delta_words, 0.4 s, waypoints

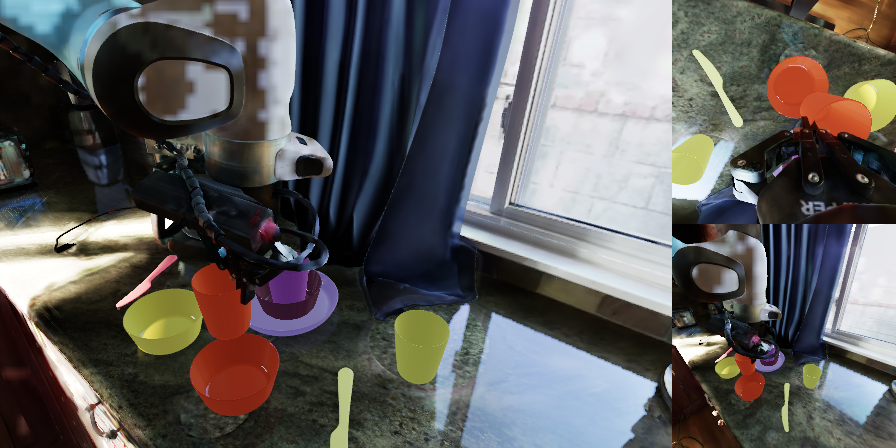R -111 324 424, -10 99 5, -90 -11 42, 3. Camera 481, 1 47 88, 100 -1 0

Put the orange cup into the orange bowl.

R right 8 down 6 near 21 ccw 4 tipleft 1 close 3
